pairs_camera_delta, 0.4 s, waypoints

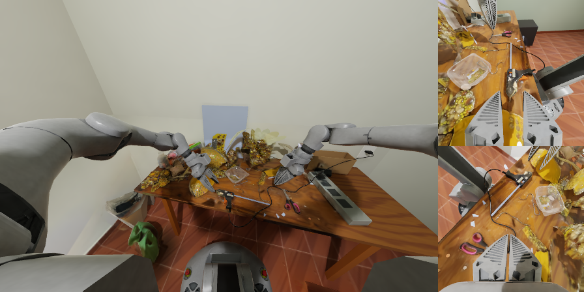R 333 211 703, -33 79 52, -32 -61 73, 3. L -27 234 722, 59 77 24, -30 48 -82, 59. Base. Camera 623, -1 -87 -50

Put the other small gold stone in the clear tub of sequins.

R: position x=+8 y=+0 z=+1 rotation rx=+0.2 ry=+1.1 rz=-2.0 grip=+15 | L: position x=+0 y=+0 z=+0 rotation rx=+0.0 ry=-0.2 rz=+0.0 grip=+1 | base forward=+0 left=+0 turn_left=+0.0
